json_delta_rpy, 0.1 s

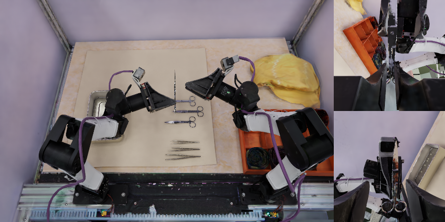R 325 -27 252, 46 87 18, 42 -4 -91, 57. L 283 41 216, 32 -95 8, -36 -4 93, 9. Camera -162 27 960, 48 3 -88, 1 -100 -3

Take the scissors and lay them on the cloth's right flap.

{"right": {"position": {"x": 0.6, "y": 2.1, "z": -0.2}, "rotation": {"roll": 0.0, "pitch": -0.2, "yaw": 0.1}, "grip": 0.65}, "left": {"grip": 0.00}}
